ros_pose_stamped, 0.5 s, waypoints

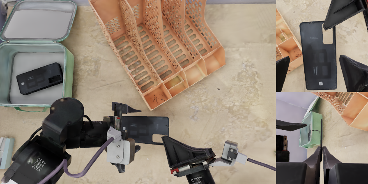R 241 -68 202, 92 34 -21, -1 -50 -87, 3. L 263 14 216, -1 -93 -38, -100 4 -7, 88. Camera 299 1 713, 13 2 -99, -1 -100 -2
right_pose: {position: {x: 0.2406, y: -0.0676, z: 0.2023}, orientation: {x: -0.724, y: 0.280, z: -0.473, w: 0.416}}
right_gripper: {position: 0.0029}
left_pose: {position: {x: 0.2635, y: 0.0136, z: 0.2163}, orientation: {x: 0.562, y: -0.611, z: 0.408, w: 0.380}}
left_gripper: {position: 0.0881}

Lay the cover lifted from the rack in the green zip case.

right_pose: {position: {x: 0.2417, y: -0.0685, z: 0.2015}, orientation: {x: -0.722, y: 0.286, z: -0.476, w: 0.411}}
right_gripper: {position: 0.0000}
left_pose: {position: {x: 0.2666, y: 0.0106, z: 0.2044}, orientation: {x: 0.574, y: -0.605, z: 0.408, w: 0.372}}
left_gripper: {position: 0.0884}
